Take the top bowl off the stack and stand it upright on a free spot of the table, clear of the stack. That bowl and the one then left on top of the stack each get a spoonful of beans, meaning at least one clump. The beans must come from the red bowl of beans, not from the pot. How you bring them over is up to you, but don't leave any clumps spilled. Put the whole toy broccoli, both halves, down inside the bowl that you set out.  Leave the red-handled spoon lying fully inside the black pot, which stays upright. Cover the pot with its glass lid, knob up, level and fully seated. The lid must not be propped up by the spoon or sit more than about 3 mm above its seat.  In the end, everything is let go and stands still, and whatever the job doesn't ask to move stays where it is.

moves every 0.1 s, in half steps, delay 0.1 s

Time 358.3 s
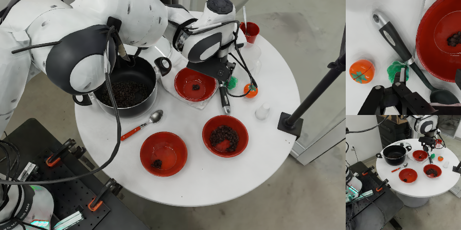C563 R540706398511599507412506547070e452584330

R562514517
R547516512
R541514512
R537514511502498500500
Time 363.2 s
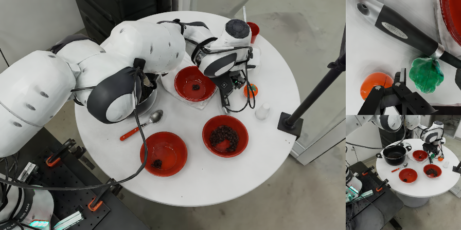C563 R555724403512598515436496577070e459612330

R522524515503504496500
R518528515503504496500
R516528512503504496500
R514524512
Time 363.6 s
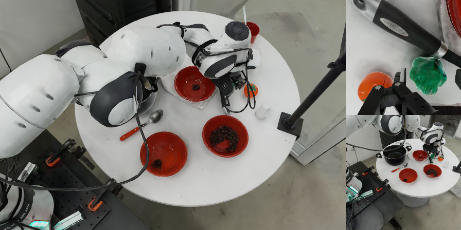C563 R557727404513598515436496577070e460616330

R515516510
R515510510
R513508510
R513508508
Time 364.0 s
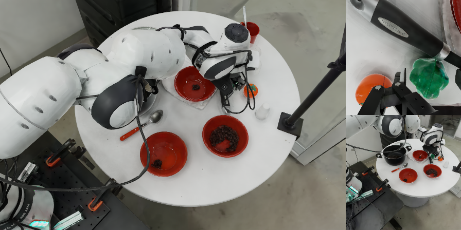C563 R557728404513598516436496577070e460618330

R511508508
R509506507
R509500507
R507498509
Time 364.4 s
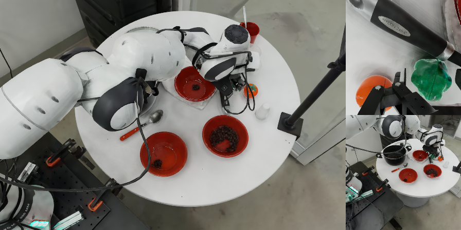C563 R558730404514598516437497578070e460620330

R507494507
R505492507
R501494504
hold
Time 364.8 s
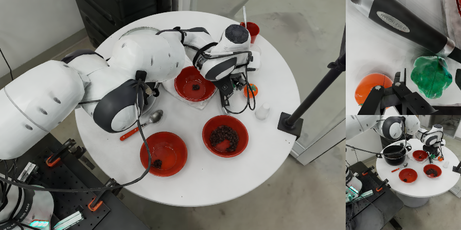C563 R558729405514598516438496578070e459622330

hold
hold
hold
R498500498498500500460
R498500498500500500460
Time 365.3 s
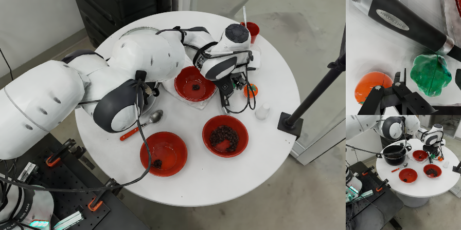C563 R559729405515598516438496578069e459622330

R498500498500500502460
R498500498500500502460
R498502498500500502460
R498502498500500502460
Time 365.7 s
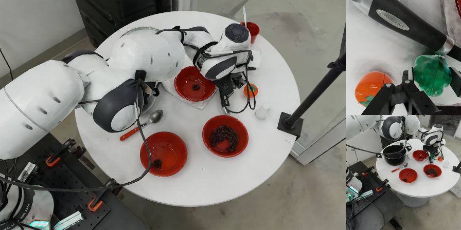C563 R559729405515598516438497578052e459622330

R498502500500500500460
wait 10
R498474500
R498448500
R491406491
R484368482500502500490
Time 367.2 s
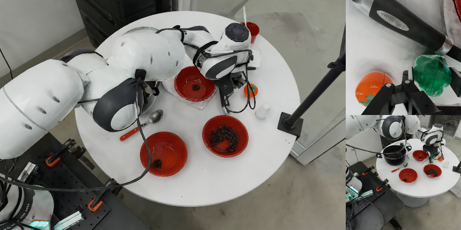C563 R558728405514598516438497578052e459621330

R467370461
R447388442
R431414426
R436442435
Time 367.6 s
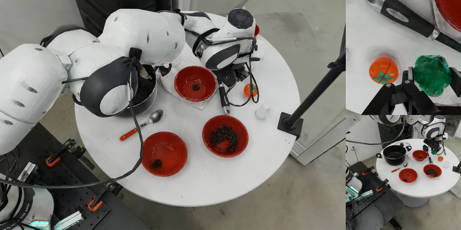C563 R557713402515598516439496579052e458602330

R431458430
R427466427500498498490
R422470423
R436470439
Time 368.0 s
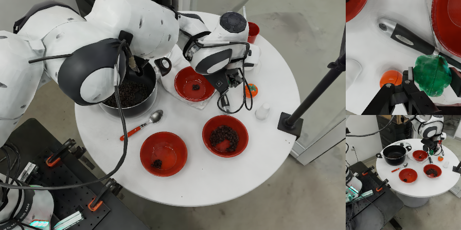C563 R550709394514598515440496580052e455588328

R434468438
R432468436
R427470431505496497490
R441472445505496497490
